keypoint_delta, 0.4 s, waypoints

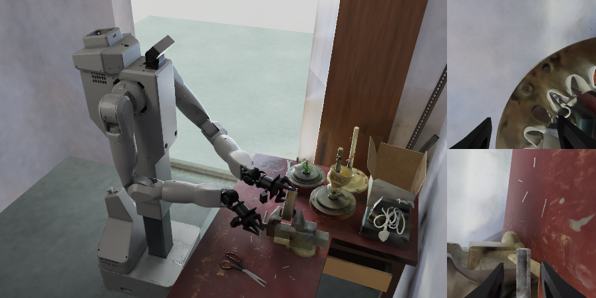R 163 1302 1251, 63 33 -70, -42 91 5, 35. L 291 1095 1257, 80 1 -61, -1 100 1, 59. Base. Camera 1365, 0 56 83, 100 0 0

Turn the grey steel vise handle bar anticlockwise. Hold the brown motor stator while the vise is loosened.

R502501498502495499499503500 L502501497500504500500495500
